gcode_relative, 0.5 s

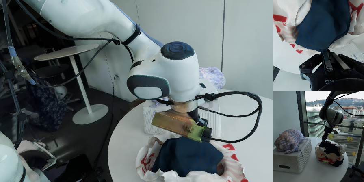R 537 -52 176, 29 22 -93, -41 91 9, 12. Camera 192 -399 571, 40 82 -40, 85 -50 -17

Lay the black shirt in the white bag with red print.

G91 G1 X0.5 Y0.1 Z-15.3 A0.0 B0.0 C0.0 S0.4
